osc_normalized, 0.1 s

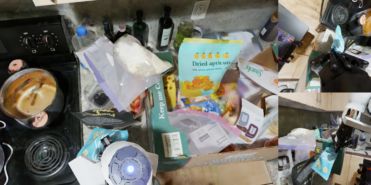R 342 246 300, 22 20 -96, 75 59 29, 5. Camera 217 167 1011, 44 3 -90, 9 -100 1

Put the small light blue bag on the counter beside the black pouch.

[0.001, 0.008, -0.090, 0.000, 0.000, 0.000, 1.00]
